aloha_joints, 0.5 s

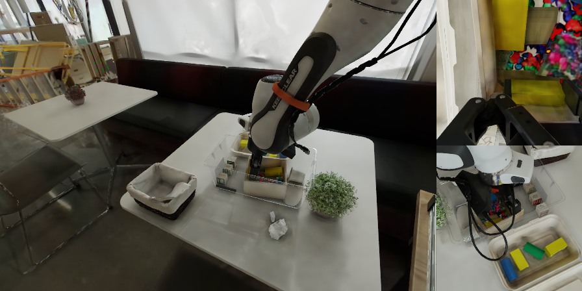R joints 7 29 -7 -131 14 168 -39, 562 -18 33, 15 0 -99, -42 90 -7, 59. Camera 270 473 542, 56 -61 -56, -77 -64 -7
[0.130, 0.499, -0.131, -2.279, 0.249, 2.933, -0.675, 0.68]

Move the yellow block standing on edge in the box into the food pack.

[0.329, 0.275, -0.345, -2.355, 0.133, 2.763, -0.380, 0.21]
